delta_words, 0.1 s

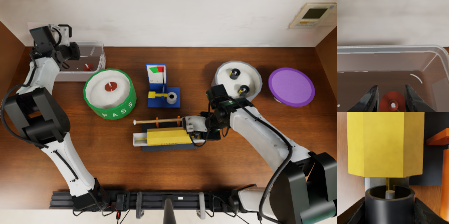R 119 690 204, -34 94 -2, -6 0 100, 44. L -416 625 575, -1 60 80, 100 2 0, 27. Camera 785, 0 92 39, 100 0 0

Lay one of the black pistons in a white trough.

R right 1 up 11 near 4 tipaway 1 close 11 L right 0 close 1
